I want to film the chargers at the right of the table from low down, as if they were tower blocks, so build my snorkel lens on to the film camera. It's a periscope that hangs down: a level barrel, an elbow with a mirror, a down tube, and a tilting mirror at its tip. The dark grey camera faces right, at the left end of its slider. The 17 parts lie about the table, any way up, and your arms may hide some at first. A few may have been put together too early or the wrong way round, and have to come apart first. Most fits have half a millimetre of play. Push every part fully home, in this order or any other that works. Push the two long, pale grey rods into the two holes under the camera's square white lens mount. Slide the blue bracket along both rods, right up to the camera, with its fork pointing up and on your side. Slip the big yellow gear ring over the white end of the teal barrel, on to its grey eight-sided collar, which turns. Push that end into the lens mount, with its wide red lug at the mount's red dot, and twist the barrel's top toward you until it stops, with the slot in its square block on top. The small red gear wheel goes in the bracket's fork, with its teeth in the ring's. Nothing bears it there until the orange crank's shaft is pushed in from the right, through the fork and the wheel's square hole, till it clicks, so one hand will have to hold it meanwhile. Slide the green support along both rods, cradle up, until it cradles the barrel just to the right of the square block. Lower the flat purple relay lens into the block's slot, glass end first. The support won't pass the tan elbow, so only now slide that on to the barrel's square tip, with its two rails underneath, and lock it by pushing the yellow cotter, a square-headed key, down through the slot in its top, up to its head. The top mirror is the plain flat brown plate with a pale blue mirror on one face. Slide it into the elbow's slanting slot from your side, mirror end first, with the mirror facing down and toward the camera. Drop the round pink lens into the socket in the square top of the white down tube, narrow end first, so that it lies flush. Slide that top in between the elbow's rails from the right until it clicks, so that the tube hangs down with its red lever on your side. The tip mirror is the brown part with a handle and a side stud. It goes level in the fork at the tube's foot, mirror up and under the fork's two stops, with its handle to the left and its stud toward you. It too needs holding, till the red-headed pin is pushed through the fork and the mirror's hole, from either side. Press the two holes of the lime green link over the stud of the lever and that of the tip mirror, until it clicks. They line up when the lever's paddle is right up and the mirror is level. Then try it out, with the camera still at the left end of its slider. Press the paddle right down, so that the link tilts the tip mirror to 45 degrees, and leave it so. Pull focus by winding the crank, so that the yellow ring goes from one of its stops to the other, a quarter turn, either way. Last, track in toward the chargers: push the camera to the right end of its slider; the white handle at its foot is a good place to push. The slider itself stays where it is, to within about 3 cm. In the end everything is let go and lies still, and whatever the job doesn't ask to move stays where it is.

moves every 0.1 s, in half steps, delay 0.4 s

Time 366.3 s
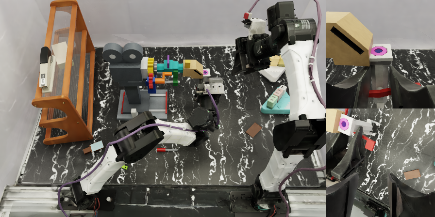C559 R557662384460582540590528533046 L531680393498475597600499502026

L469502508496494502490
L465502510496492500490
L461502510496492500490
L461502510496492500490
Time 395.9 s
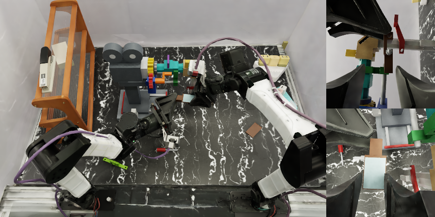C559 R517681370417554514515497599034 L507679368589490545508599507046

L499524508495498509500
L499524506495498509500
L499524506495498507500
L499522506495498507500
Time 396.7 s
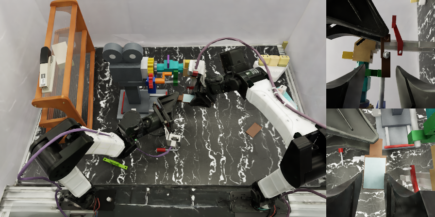C559 R517681370417554514515497599034 L508680370589491545507600506046

L498500502
L498496502
L498496502
L498496500
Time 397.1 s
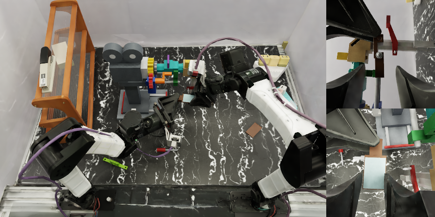C559 R517681370417554514515497599034 L508683370589494546504600504046

L500496500
L500496500
hold
L500496500
L500496500
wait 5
L500498498502500500460
L500498498500500500460
L500500498500500500467
L500498500500500500488
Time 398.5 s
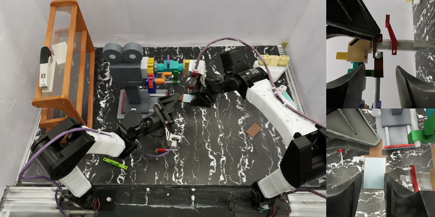C559 R517681370417554514515497599034 L508683370589494546504600504046

L500498500500500500489
L500498500500500500489
hold
hold
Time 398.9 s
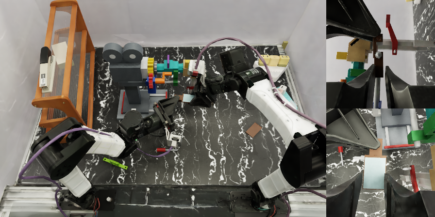C559 R517681370417554514515497599034 L508683370589494546504600504013

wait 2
R500500500500500500526
R500498500500500500526
R500498500500500500525
hold
R510488499
R520478496
R532466494
R537460490
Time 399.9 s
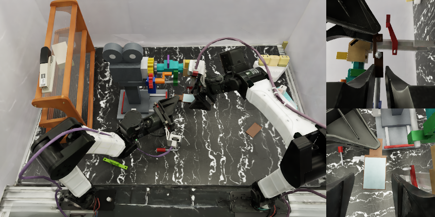C559 R517681370417554514515497599058 L508683370589494546504600504013

R536456482
R535454474500494502500
R521462471500492504500
R507472473500492504500
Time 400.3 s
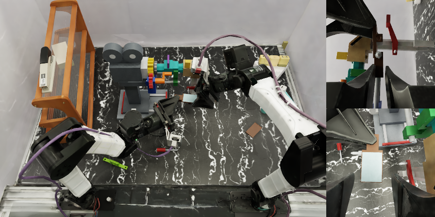C559 R520679371418555516517497598059 L508683370589494546504600504013

R497480474499492506500
R494480479501492506500
R492478483503492508500
R492478485503492508500
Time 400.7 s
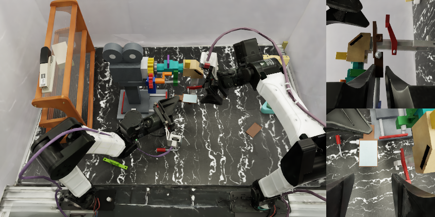C559 R526675371419557517519496598059 L508683370589495546504600504013

R492480487503494508500
R495484491503496506500
R497488494
R500494498
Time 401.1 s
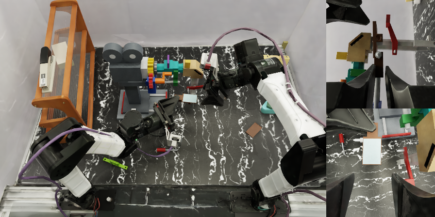C559 R526675370419557515517498599059 L508682370589494546504600504013

hold
hold
R502504502
R502504502
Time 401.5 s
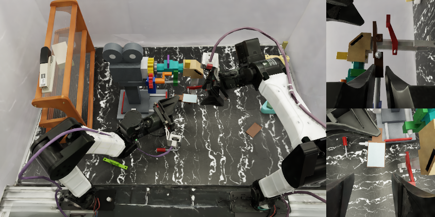C559 R525672368417554514515497599059 L508682370589494546504600504013

R502504502
R502504502
R500504502
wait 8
L488472497504498498490
L475444495507496493490
L465422492509496491490
L459414493509494491490
L459430497506494495490
L470450497500496500490
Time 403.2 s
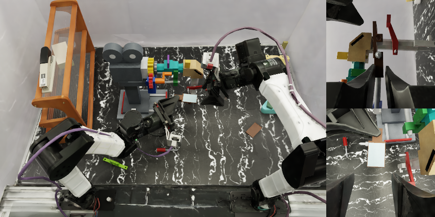C559 R525672368417554514515497599059 L508681370588494546505600505013

L472454499500496500490
L472452499500496500490
L470446497500496498490
L470440497502496498490
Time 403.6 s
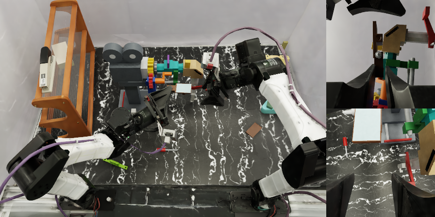C559 R525672368417554514515497599059 L502663368586482548513598514013

L470438497502496496490
L472440499500496496490
L472444501500496498490
L472444501498498498490
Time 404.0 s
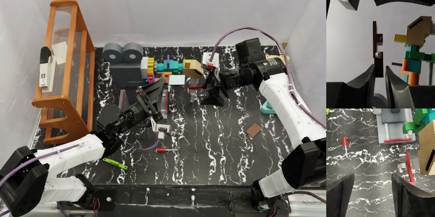C559 R525672368417554514515497599059 L496651367584476549517597519013

L472444501498498498490
R483520488499498494477 L474444499498498496490
R465538474499496488477 L476444501498498496490
R452556463498494482484 L476446503498498496490
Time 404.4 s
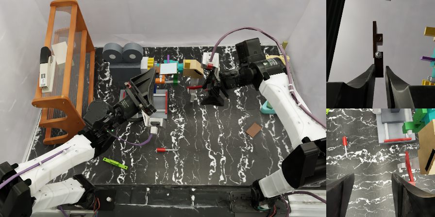C559 R526672368417554514515497599059 L490636365581469550521594525013

R447562456498494478500 L487472508
R451558461500496478500 L499500510492502503490
R456552467502500480500 L510524513489504505490
R456554469502500480500 L512532517487504506490
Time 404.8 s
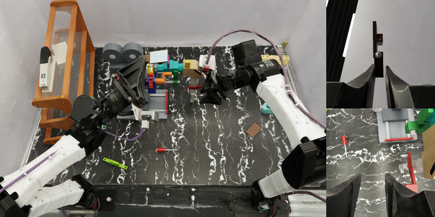C559 R523676367419557512513497599037 L484622363578462550525592531013

R456558469502500480500 L512528517489502505490
R456558471502500480500 L510526515490502503490
R454566471502500478500 L510522515492502503490
R452572471499500476500 L508518513494502503490
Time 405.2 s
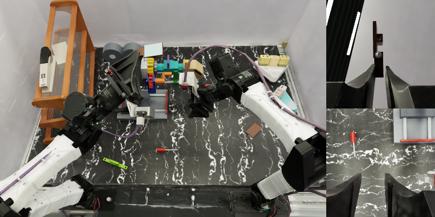C559 R514686359425566506507499600037 L482617362577460550526591533013

R454570471499502476500 L505512508
R454570471500502478500 L500504502
R457568473500502478500
R459562474500502480500
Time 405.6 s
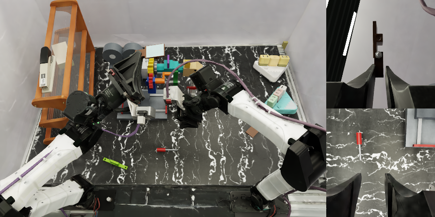C559 R506695353432574503502498600037 L483620363578462551525592529013

R472546483500502484500
R476534487503502488500
R477524491503502492500
R473520491503502492500
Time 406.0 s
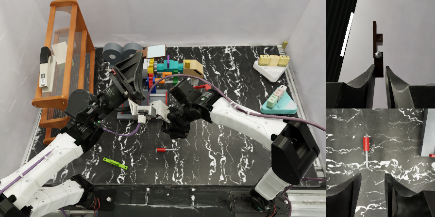C559 R498705347442581500499499600037 L483621364578464551525593528013

R473520491503502494500
R475512495504502496500
R478502498504502498500
R478500498
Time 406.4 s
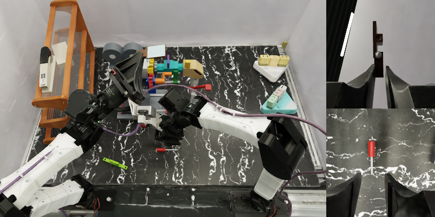C559 R495713344448586499498501600037 L483621364578464551525593528013

R478500498504500500500
R479502496504500498500
R480500498
R482496500
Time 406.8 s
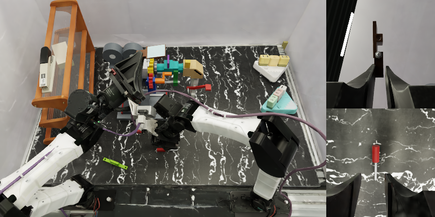C559 R493717342452588498498501600037 L483621364578464551525593528013

R486492504
R488490503
R488490503
R488490503
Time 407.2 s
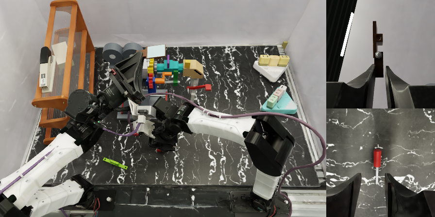C559 R491718341454589498497501600037 L483621364578464551525593528013

R488490503
R490490503
R494494503
hold
hold
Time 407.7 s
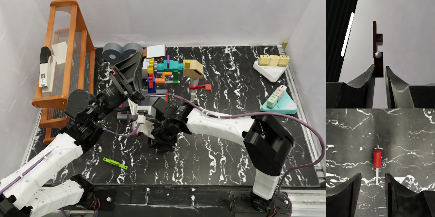C559 R491718341454589498498501600037 L483620364578463551525593528013

hold
R494512499501500488512
R486524500499500476512
R484534498500500466508
R495544492497500458500
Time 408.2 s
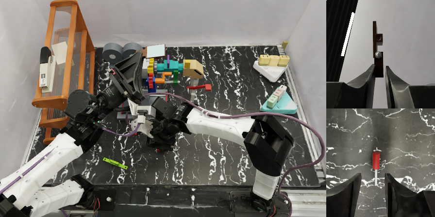C559 R490717341454589499498499600037 L483620364578463551525592529013

R517536490496502464500
R527530491497504474500
R531526492496504482500
R525520493497502488500
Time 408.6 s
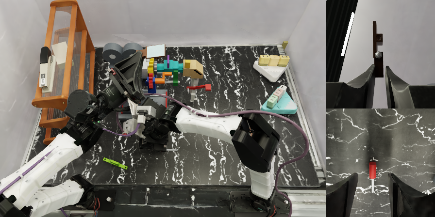C559 R484720342460592501496498600048 L483620364578463551525592528013

R523526491497500490500
R521530492497500490500
R521534492497500490500
R519536492495500491500
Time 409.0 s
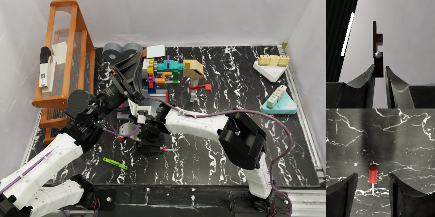C559 R484724342468595501497498600048 L483620364578463551525593528013

R519536490495500492500
R519536490495500492500
R519528490497500494500
R517524490497500494500
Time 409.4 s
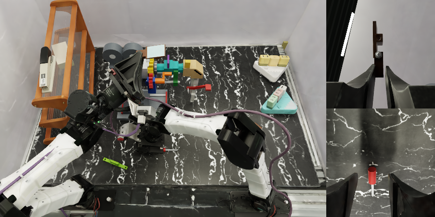C559 R484725342469595501497498600048 L483620364578463551525593528013

R517520490497500494500
R519518490495500492500
R519518490495500492500
R521518490495500492500
